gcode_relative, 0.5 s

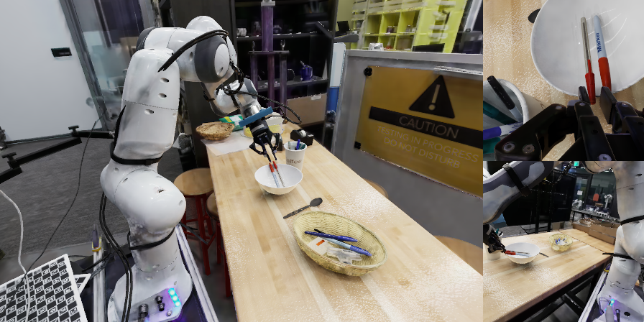R 500 210 96, 5 -64 -77, -83 40 -39, 20. Camera 3 -513 543, 39 80 -46, 88 -47 -6

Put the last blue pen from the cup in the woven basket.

G91 G1 X-0.1 Y-0.7 Z0.1 A0.0 B0.0 C0.0 S19.7
